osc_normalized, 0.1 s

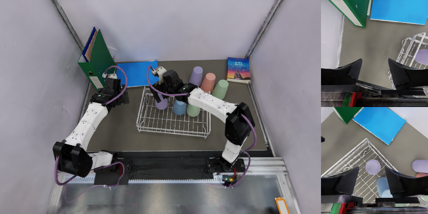R 364 39 187, 59 53 -61, 66 -75 -1, 86. L 315 282 182, 65 21 -73, 25 -97 -6, 86. Camera -163 8 944, 49 4 -87, 0 -100 -4

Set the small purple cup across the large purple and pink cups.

[-0.001, -0.003, -0.001, -0.001, 0.006, 0.000, -0.99, 0.000, 0.000, 0.000, 0.000, 0.000, 0.000, -1.00]
